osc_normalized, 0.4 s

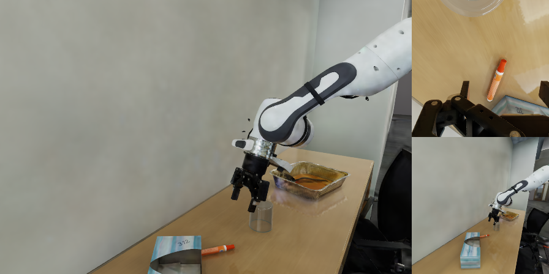R 638 91 124, 15 31 -94, -88 48 2, 89. Camera 309 771 518, 55 -80 -23, -82 -57 0

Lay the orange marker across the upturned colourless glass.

[0.094, 0.311, -0.177, -0.200, 0.126, -0.118, -1.00]
